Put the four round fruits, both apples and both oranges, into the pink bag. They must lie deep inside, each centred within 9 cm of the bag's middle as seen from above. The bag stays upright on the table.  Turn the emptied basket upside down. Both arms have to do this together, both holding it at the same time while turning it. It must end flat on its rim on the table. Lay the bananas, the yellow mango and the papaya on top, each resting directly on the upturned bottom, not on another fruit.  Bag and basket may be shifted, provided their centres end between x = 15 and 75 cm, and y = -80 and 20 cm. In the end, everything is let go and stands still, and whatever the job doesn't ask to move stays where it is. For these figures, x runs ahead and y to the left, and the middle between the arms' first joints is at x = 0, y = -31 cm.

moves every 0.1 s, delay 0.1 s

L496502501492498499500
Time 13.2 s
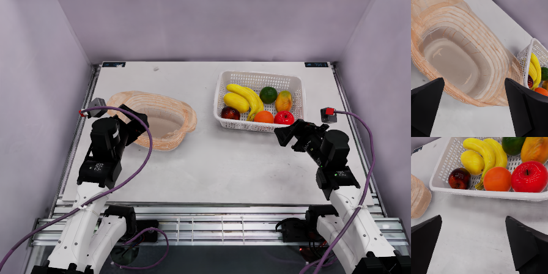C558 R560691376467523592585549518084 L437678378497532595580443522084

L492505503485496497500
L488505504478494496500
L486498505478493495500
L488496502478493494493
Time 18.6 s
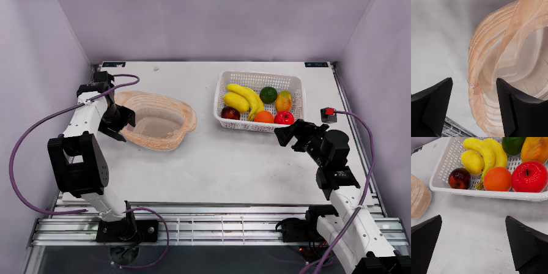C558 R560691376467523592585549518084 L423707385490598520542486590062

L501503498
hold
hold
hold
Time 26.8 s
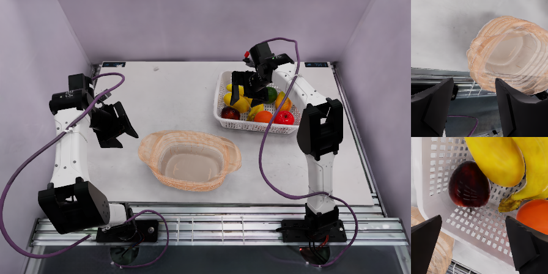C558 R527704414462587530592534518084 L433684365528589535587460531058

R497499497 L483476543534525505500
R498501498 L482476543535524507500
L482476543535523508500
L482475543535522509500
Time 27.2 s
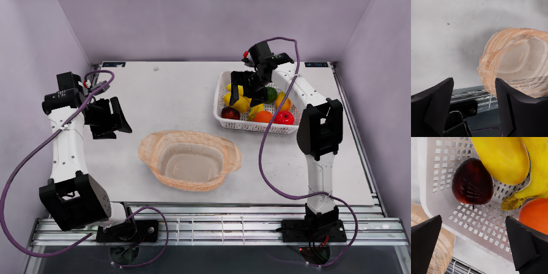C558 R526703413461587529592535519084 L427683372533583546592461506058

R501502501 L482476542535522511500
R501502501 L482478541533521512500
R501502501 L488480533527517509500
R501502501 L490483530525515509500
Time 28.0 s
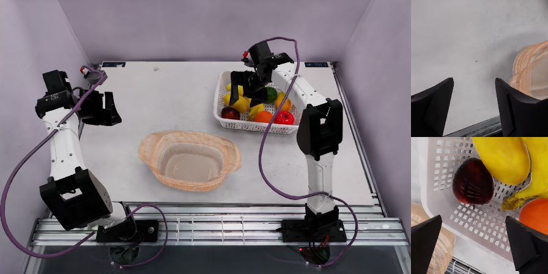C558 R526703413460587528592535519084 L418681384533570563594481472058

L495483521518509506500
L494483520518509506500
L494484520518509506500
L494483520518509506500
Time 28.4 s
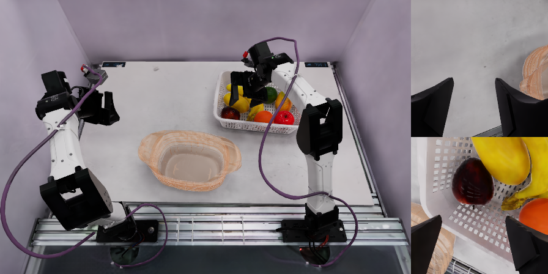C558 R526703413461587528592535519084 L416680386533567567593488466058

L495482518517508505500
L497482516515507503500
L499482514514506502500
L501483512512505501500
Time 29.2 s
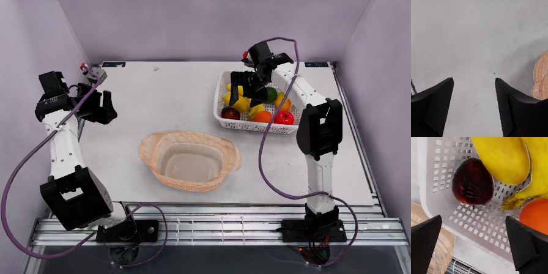C558 R526703413461587528592535519084 L415679390534561571592496460058

L502491504505502501500
L502494502503501501500
L501496499
L501498499
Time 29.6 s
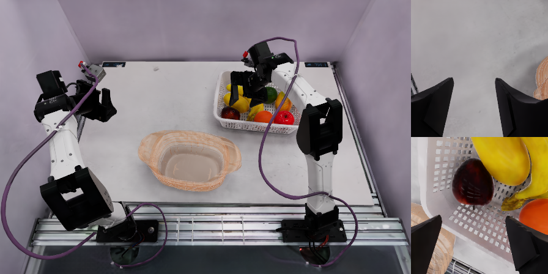C558 R526703413460587528592535519084 L415677392536557574591498458058

hold
hold
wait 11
R496513502499505505500
R491526504498510510500
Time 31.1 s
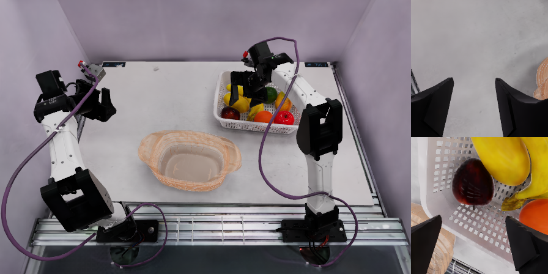C558 R526704413460587529592535519084 L415676391535557574591499458058

R487533503498510511500
R482524506501509512500
R479509512505506511500
R479504512506504509500
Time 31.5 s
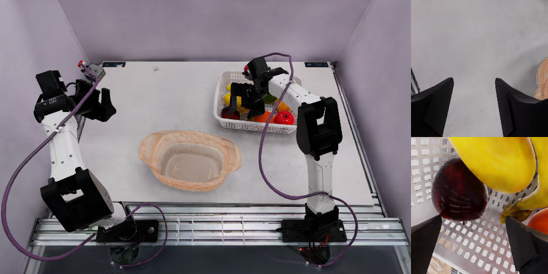C558 R524717411458587526591541509084 L415676391535557574591499458058

R485501510505503505500
R486506506504502503500
R488507503503501502500
R490509501
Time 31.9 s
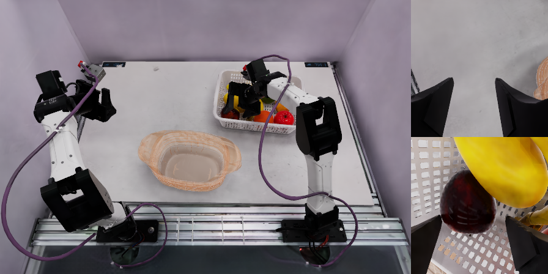C558 R521719414454583531589545509084 L415676391535557574591499458058

R491509500
R492510500
R492510500
R495506499
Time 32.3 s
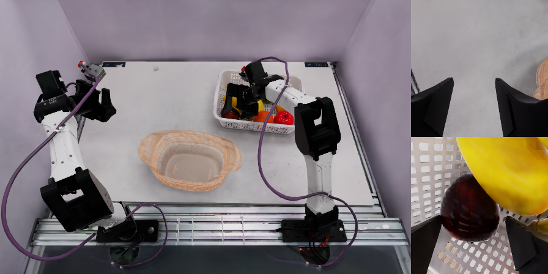C558 R519721414453582532588546510084 L415676391535557574591499458058

R498501499
R500498499
R500498499
R500498499
R500498499
R500498499
R500498499
R500498499
R500498499
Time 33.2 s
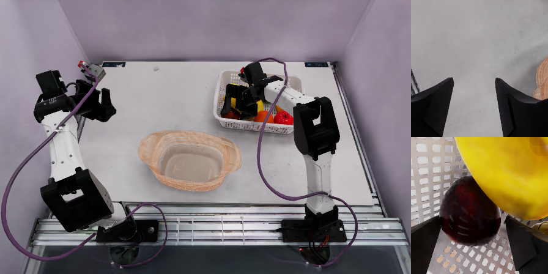C558 R518722414453582532588546510084 L415676391535557574591499458058

R499498499
R499498499
R499498499
R499498499
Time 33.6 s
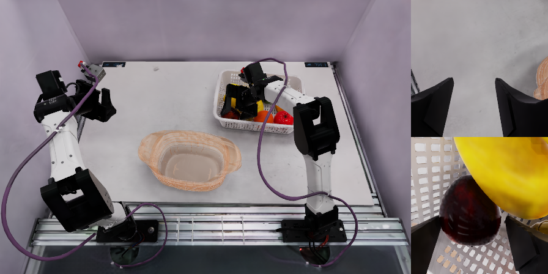C558 R518722414453583532588546509084 L415676391535557574591499458059

R499498500
R499498500
R499497501
R499497501
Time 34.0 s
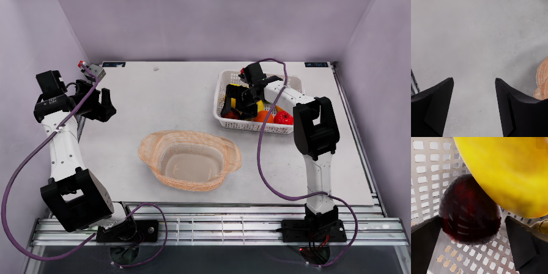C558 R518722414454583531588546508084 L415676391535557574591499458059

R499497501
R500498502
R500498502
R500498502
R500498502
R500498502
R500498502
R500498502
R500498501
R500498501501500500464
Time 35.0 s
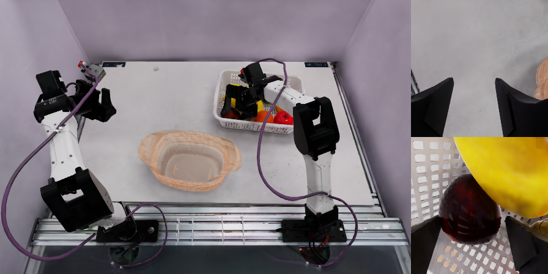C558 R518722414454583531588546508084 L415676391535557574591499458059

R500498501500500500464
R501500501500500499473
R501500500500500499476
R501500501500500500476
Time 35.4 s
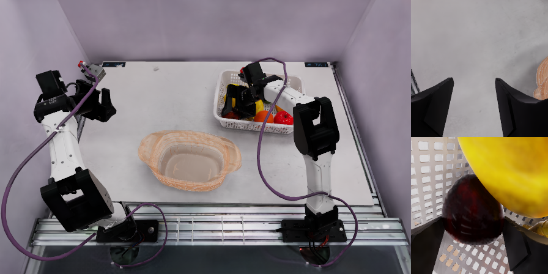C558 R518721414453583531588546509073 L415676391535557574591499458059

R500500501500500500476
R502495499
R503489497
R505479495
R507469492
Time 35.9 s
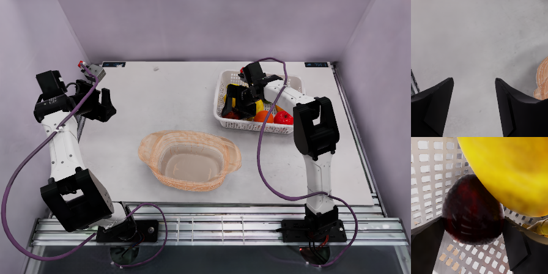C558 R518721414454583531588546509073 L415676391535557574591499458059

R507452491501500499490
R506437490502500499490
R497427492503501495490
R489426490502501491490
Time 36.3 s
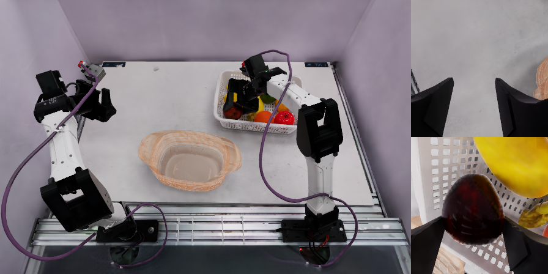C558 R519709413456583533589544509073 L415676391535557574591499458059

R480436475500503488490
R474452458496504486490
R478484448491506485490
R486497448489508485490
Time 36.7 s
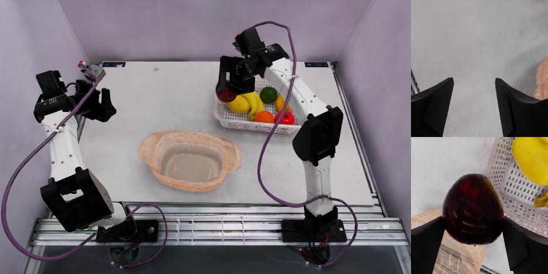C558 R510682410460581542592537515073 L415676391535557574591499458059

R491501456492510486490
R492499459495512488490
R488497460499511489490
R487495459500511490490
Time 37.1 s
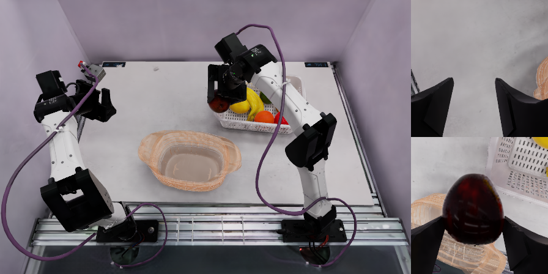C558 R504679396472587540596526510073 L415676391535557574591499458059

R487493458503511491490
R488491458505511491490
R490494459506512491490
R492503460506511489490
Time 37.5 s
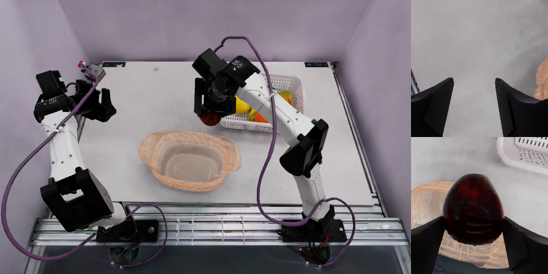C558 R497678383482589542598517506073 L415676391535557574591499458059

R494511463506510487490
R496517465507509485490
R500529470507508484490
R502540474507506483490
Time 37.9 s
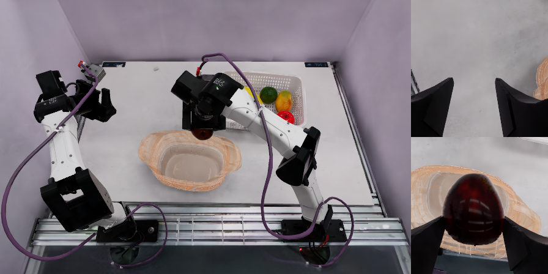C558 R491679370491587549600507504073 L415676391535557574591499458059

R504548478507505482490
R503545487509504486490
R501544494510502490490
R502547498510501492490
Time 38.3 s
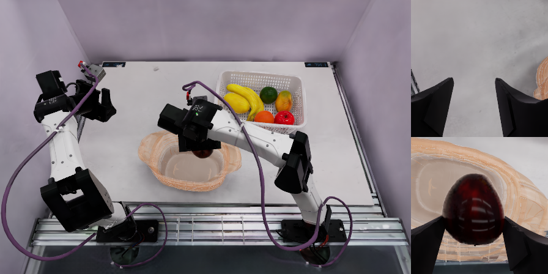C558 R490693361506585552599490505073 L415676391535557574591499458059

R504547505508502495490
R503540509508502499490
R503532512507503502490
R503526512506502503490
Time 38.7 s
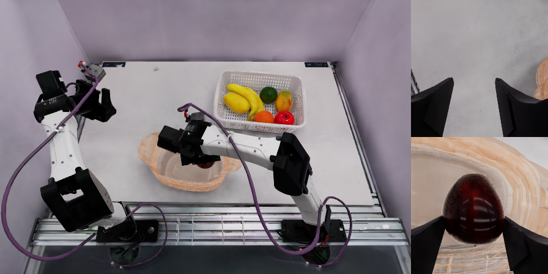C558 R492709360513583554598482506073 L415676391535557574591499458059

R504519512505502503490
R504514511505502502490
R506511511505502501490
R508506510504502500490
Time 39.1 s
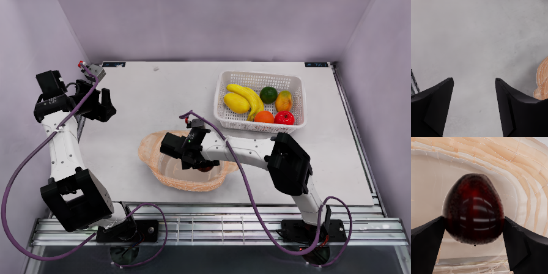C558 R491716360510582556599484505073 L415676391535557574591499458059

R510506509504502499490
R510506508503502499490
R511508508503502499490
R512508507503502498490
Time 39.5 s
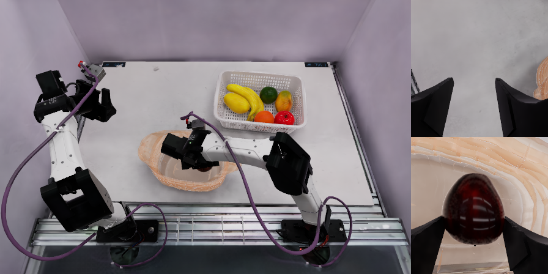C558 R490719362509582557599486505073 L415676391535557574591499458059

R512508507503502498490
R512507507503502498490
R512505507503502498490
R512503506502503498490
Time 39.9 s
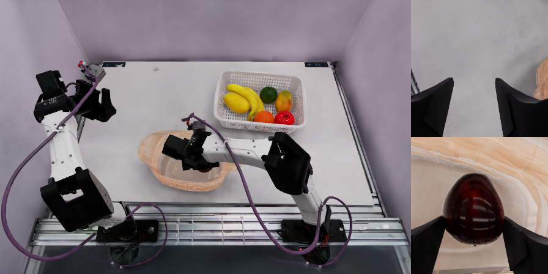C558 R491721362508582557599486505073 L415676391535557574591499458059

R511501506502503498490
R511500505502503497490
R511500505502502497490
R511500504502502497490
R511500504502502498490
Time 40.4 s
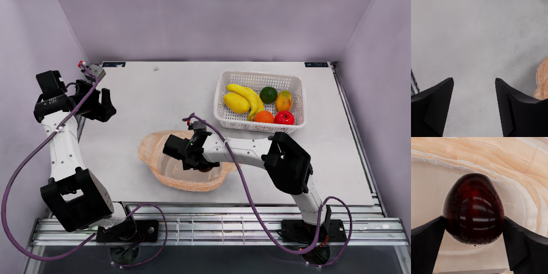C558 R491722363509582557599486505073 L415676391535557574591499458059

R509500502502502498490
R506500501
R502499500
hold
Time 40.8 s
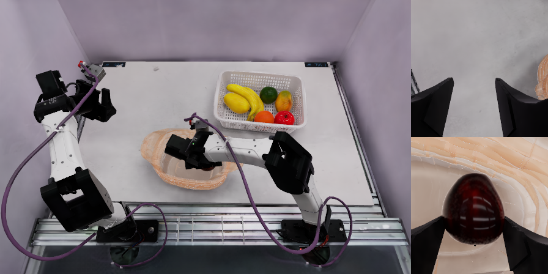C558 R493722364511580559599484504073 L415676391535557574591499458059

hold
hold
R501500499499500500514
R501500499499500500511
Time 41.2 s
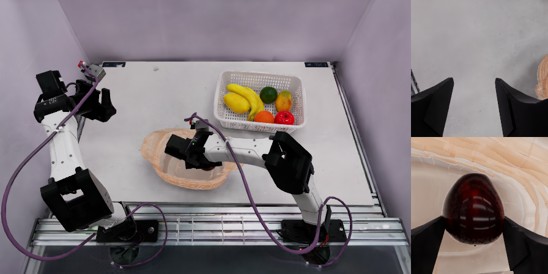C558 R493722364511580559599484503073 L415676391535557574591499458059

R500500499499500500510
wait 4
R498493500
R497485500
R494472500
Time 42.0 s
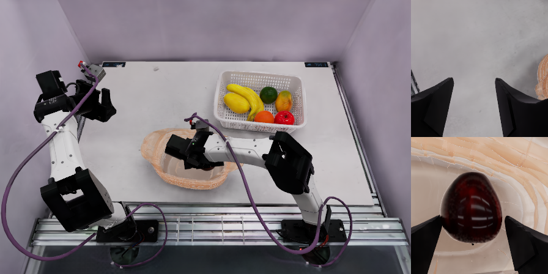C558 R494721364512580559599483503082 L415676391535557574591499458059

R491461501
R490448501500501503500
R493441500500502502500
R501436504500506503500
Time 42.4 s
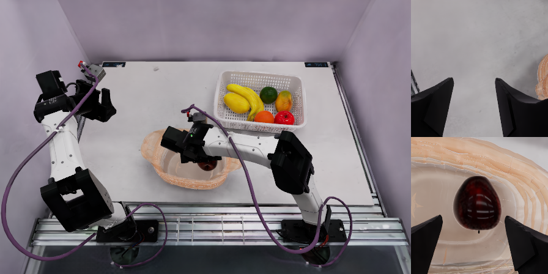C558 R491709365510580559599486502082 L415676391535557574591499458059

R509438508499510503500
R526451515498516503500
R538463522496519502500
R545487523494518499500
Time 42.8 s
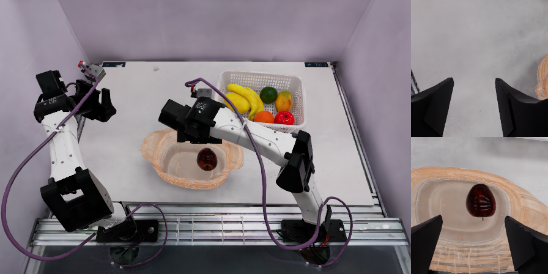C558 R492685369508578562600497491082 L415676391535557574591499458059

R544498521493516498500
R538505517493512499500
R535506514493510501500
R535506515493510502500
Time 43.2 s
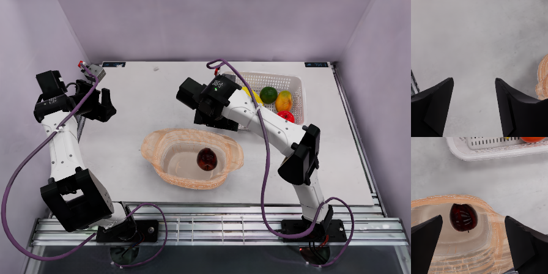C558 R507683378520580556596495473082 L415676391535557574591499458059

R533505516493509502500
R532507518493509502500
R533511517492508500500
R532513515491507500500
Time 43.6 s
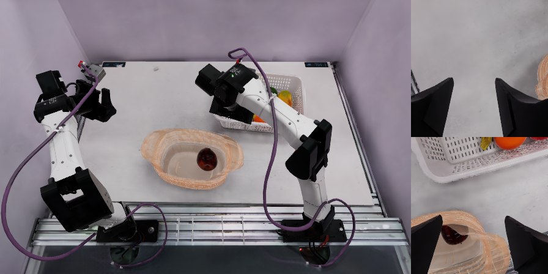C558 R519683385526583549592495460082 L415676391535557574591499458059

R532513515491507500500
R533515516490507500500
R532517515490506500500
R532520516490506500500
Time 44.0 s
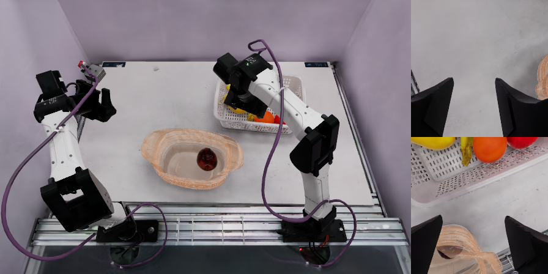C558 R532684392531585542586493450082 L415676391535557574591499458059

R531522517490506500500
R530525516490506500500
R530529517490507500500
R530532519490508501500
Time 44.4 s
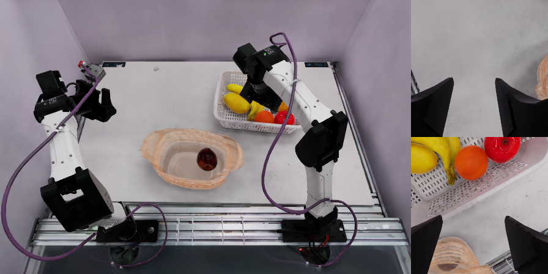C558 R544685397535587535580492440082 L415676391535557574591499458059

R528533519490508501500
R528535520490509502500
R526533521492510503500
R522529520493509504500
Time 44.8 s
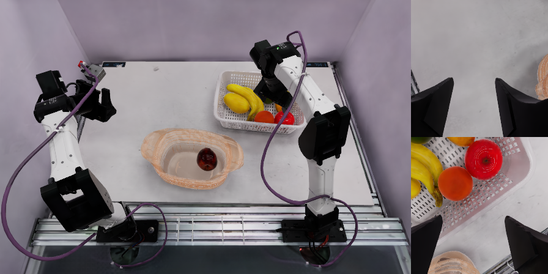C558 R557691402539589524571488431082 L415676391535557574591499458059

R515523518495507504500
R509521515496505504500
R504522512496504504500
R503523510496504503500
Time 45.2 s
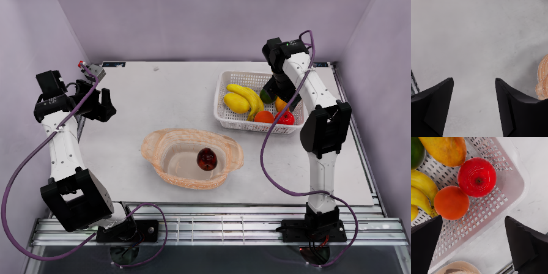C558 R564695406539590519565487425082 L415676391535557574591499458059

R502523510496504503500
R502522510497504503500
R501520509497503503500
R500519509498503503500
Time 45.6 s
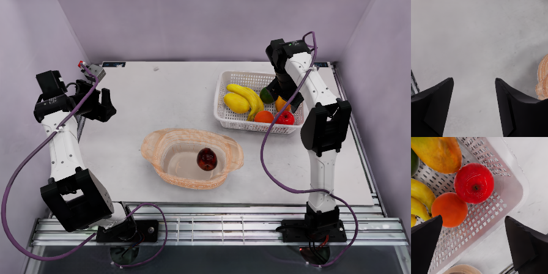C558 R567698407540591515562486423082 L415676391535557574591499458059

R500520509498503503500
R499521510497503503500
R498521509497502503500
R496519508497501503500
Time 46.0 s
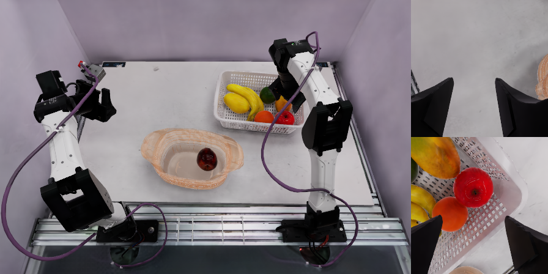C558 R569699408540591514559486421082 L415676391535557574591499458059

R495516506497500503500
R494514506498500503500
R494514506498500503500
R494514506498500502500
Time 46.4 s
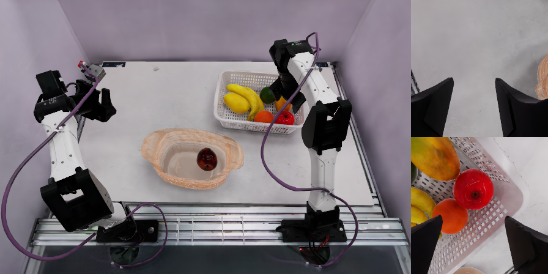C558 R569700409539591513559486420082 L415676391535557574591499458059

R495513505
R496509504
R498503502
R499498501
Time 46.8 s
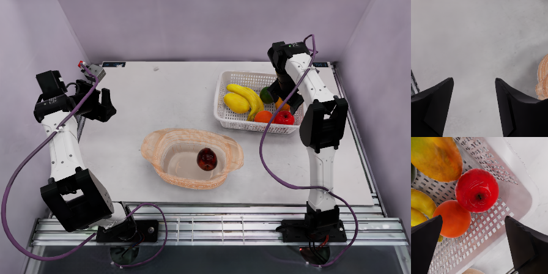C558 R568704410538592510559485421082 L415676391535557574591499458059

R499497501
R500498500
hold
hold
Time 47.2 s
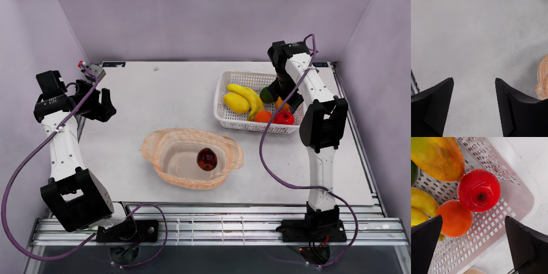C558 R568703410537592511559486420082 L415676391535557574591499458059

hold
R504513496
R507526494
R508534492
R508528497503500501500
